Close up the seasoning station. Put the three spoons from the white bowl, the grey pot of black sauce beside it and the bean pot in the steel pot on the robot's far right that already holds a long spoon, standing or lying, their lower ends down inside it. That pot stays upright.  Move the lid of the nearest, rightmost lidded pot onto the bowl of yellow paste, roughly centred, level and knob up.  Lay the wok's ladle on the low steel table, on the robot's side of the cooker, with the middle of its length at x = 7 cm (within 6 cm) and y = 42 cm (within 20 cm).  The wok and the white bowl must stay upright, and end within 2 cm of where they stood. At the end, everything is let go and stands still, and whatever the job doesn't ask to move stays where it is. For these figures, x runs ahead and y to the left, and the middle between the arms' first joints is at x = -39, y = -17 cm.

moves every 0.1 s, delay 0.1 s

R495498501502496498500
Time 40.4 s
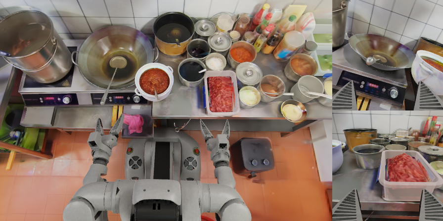C570 R559767336502539592600498499119e536722175 L428763339503536593595471508119e441722176

R489497503505492495500
R480494504509486490484
R473492505511481487484
R467491506513477486479
R465489508515475484487
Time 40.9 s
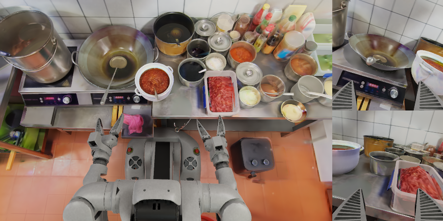C570 R548763338483526595595480523095e546724176 L428763339503536593595471508119e441722176

R464488509516474484480
R463487510516474484487
R463488511516474484480
R464488512516474484487
R464489514517474483487
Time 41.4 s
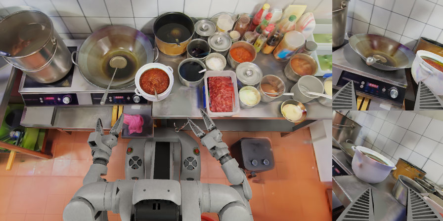C570 R532759342450513586572451549063e565736186 L428763339503536593595471508119e441722176

R465490514517474483494
R465491515517475483490
R464492516517474484494
R465492516516475484491
R468492518516476484494
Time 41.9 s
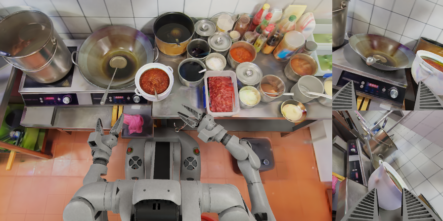C570 R512756349418512556525420554044e586748219 L428763339503536593595471508119e441722176

R472493516515478486492
R477492517514480487495
R481493515512484489495
R486492514511488491500
R490494509508492493500
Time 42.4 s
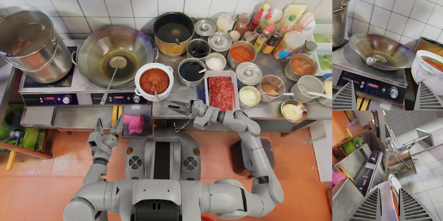C570 R500755354407521531493409540034e594749249 L428763339503536593595471508119e441722176

R494496506505494495500
R497499503502496498500
hold
hold
R499500498
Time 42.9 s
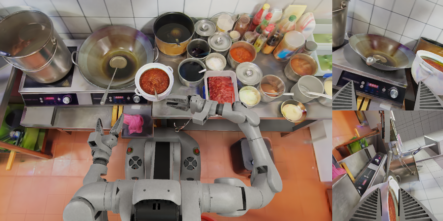C570 R499754356407524528487407535034e594748257 L428763339503536593595471508119e441722176

R499501498
R499500498
hold
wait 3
R491503502
R481505504500501500500
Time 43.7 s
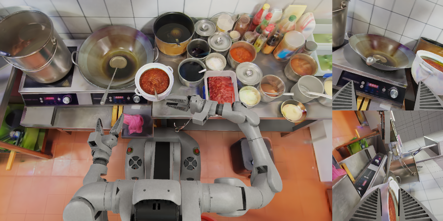C570 R497754355406523527487407535034e593749258 L428763339503536593595471508119e441722176

R474506508
R471505510
R476504510
R481502510
R490500507500501500466
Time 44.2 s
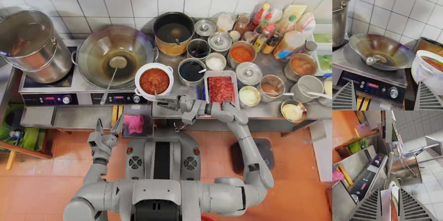C570 R485758358407524527487408536034e587752260 L428763339503536593595471508119e441722176

R497499505500501500466
R500500503500501500486
R500501503
R500501503
R501501503
R501501502
R501501502
R501501501
hold
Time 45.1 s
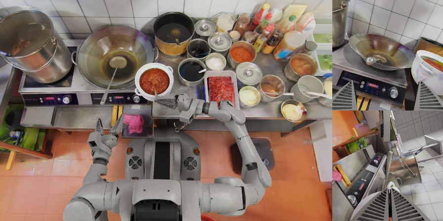C570 R484757359407523528487407536001e586753261 L428763339503536593595471508119e441722176

hold
R502491500
R503481498
R506461496
R508448493
R520444495499502501499
R530445498498503501499
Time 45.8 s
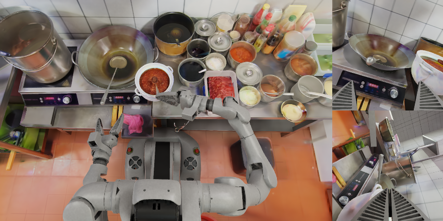C570 R489737358407523530489407536001e592749259 L428763339503536593595471508119e441722176

R544464503494510505499
R554479508490516509499
R558495507487517511499
R560500508487517511499
R561499509488517511499
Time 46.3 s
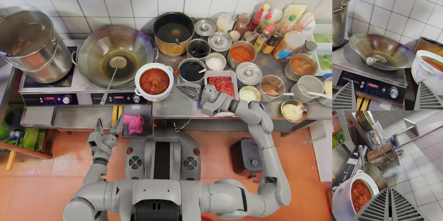C570 R517724364415516550512413548001e599744246 L428763339503536593595471508119e441722176

R561498509488517512499
R561497510488517512499
R562497511489518511499
R561496511489518511499
R562495511489517511499
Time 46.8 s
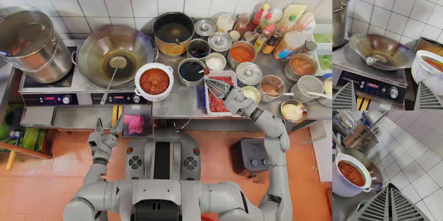C570 R550721370432512572544428554001e597744232 L428763339503536593595471508119e441722176

R562494512489517511499
R562494513490518511499
R563494513490518511499
R563493513490517511499
R562493513490517511499
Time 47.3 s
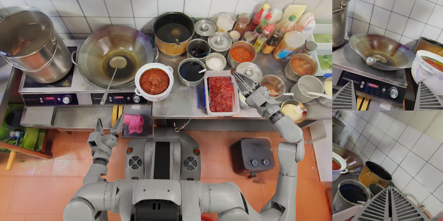C570 R583719377455517588572449546001e599742229 L428763339503536593595471508119e441722176

R563491514490518511499
R562490514490518511499
R562489514490517510499
R562488514491517510499
R562487515491517510499
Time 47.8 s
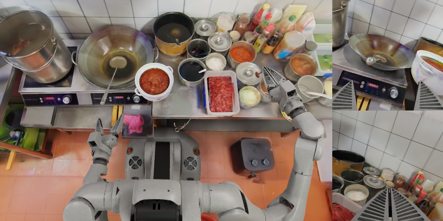C570 R616717383481528594592472527001e606735237 L428763339503536593595471508119e441722176

R563487514491518510499
R564485513491519510499
R563487510490520511499
R561491509489520512499
R562490505493520514499
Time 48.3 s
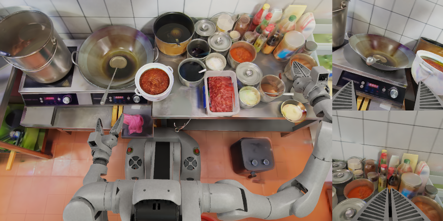C570 R650717387507545589600495495001e613723253 L428763339503536593595471508119e441722176

R564488502498520515499
R563493497501521517499e503478523
R563496494502522519499e502479521
R563503488502524519499
R560503485503524520499
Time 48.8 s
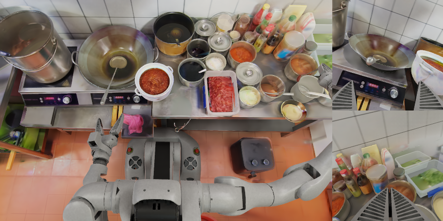C570 R681719384524552582590520461001e615711266 L428763339503536593595471508119e441722176

R546503490503520518499e500479520
R538499493503516515499e502475514
R532493493503512508499
R520489497504508505499
R508492502503503503499
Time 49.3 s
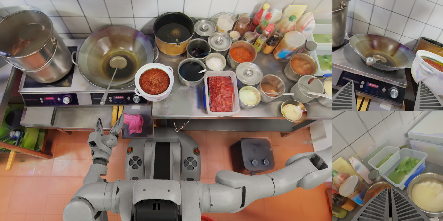C570 R702723377534558574567540438001e615703275 L428763339503536593595471508119e441722176

R502494504
R501492503
R501494502
R501494502
R500497502
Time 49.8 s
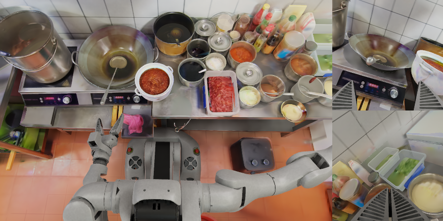C570 R703722377534558574566542437001e615702276 L428763339503536593595471508119e441722176

R500498501
hold
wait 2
R500507500
R500514500
R499529501
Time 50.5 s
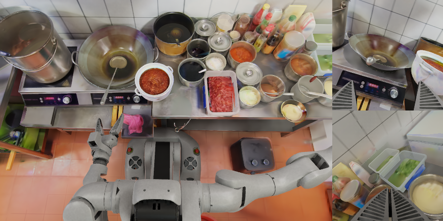C570 R703723378534557575565543438001e615704275 L428763339503536593595471508119e441722176

R500538501
R500544499
R500542499e498523485
R500541499e498520484
R500539498
